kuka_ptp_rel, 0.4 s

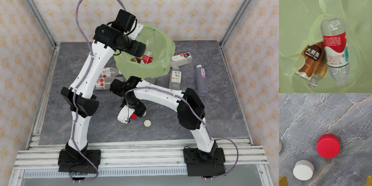R joints 59 122 104 -73 1 -89, 212 42 80, -1 -3 -100, 52 85 -3, 61. L joints -27 121 148 -77 1 2, 431 38 316, 53 -33 -78, -53 -85 -1, 73. Camera -151 37 947, 48 -3 -88, -2 -100 2

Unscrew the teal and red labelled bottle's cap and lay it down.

R: GRIP(61.9)
L: PTP_REL {A1 -0.05, A2 0.07, A3 -0.06, A4 0.06, A5 -0.03, A6 -0.03}
L: GRIP(74.0)
